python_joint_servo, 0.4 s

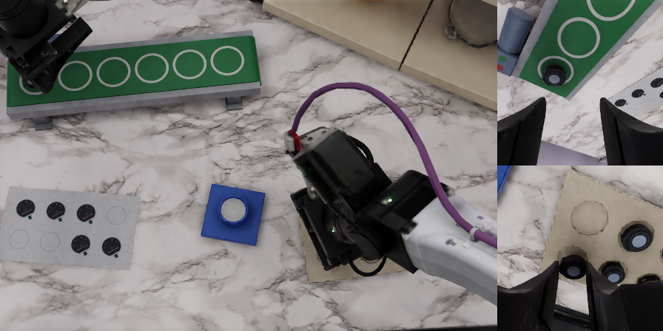R joints 42 92 53 -32 2 12, 224 -96 38, 26 19 -95, 49 -87 -4, 30. L joints -1 127 119 -75 8 44, 431 298 113, 10 -13 -99, -73 -69 1, 55. Camera 23 18 853, 35 0 -94, 3 -100 1
right.servo_j([0.734, 1.613, 0.931, -0.555, 0.041, 0.216])
right.gripper.move(0.030)
left.servo_j([-0.023, 2.214, 2.073, -1.316, 0.133, 0.772])
left.gripper.move(0.055)

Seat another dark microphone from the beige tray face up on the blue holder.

right.servo_j([0.596, 1.524, 0.936, -0.558, -0.230, 0.212])
right.gripper.move(0.018)
left.servo_j([-0.046, 1.953, 1.715, -1.102, 0.368, 0.794])
left.gripper.move(0.056)
